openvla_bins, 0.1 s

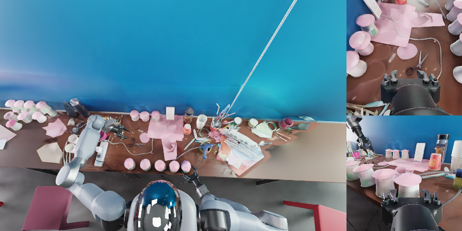R 94 388 1206, -46 -55 69, 88 -42 24, 70. L -358 154 1277, 50 38 78, 9 87 -48, 59. Camera 1277, 1 -48 -88

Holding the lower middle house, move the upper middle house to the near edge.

128 126 125 128 127 127 233 122 133 128 129 130 149 132
